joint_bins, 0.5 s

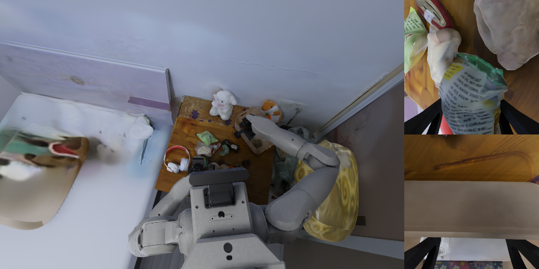R joints -55 -55 78 96 30 -17 78, 559 -295 97, 7 -18 -98, 89 46 -2, 76. L joints -8 30 -39 -126 -76 39 67, 373 57 82, 52 -15 -84, -84 9 -53, 61. Camera 38 54 1375, 38 -2 -92, -10 -100 -2

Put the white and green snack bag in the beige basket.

120 76 126 205 132 150 135 219 169 94 109 113 93 104 209 154
